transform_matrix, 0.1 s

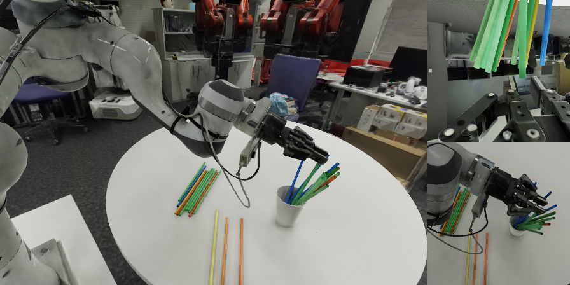R 627 -293 266, 33 -89 -33, 94 35 0, 24. Camera 132 -418 545, 61 62 -49, 72 -69 2
matrix: -0.114 0.937 0.330 0.627 0.307 0.349 -0.885 -0.293 -0.945 0.001 -0.328 0.266; gripper: 0.024

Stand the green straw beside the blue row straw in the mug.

matrix: -0.119 0.937 0.328 0.627 0.306 0.349 -0.886 -0.290 -0.945 -0.006 -0.328 0.267
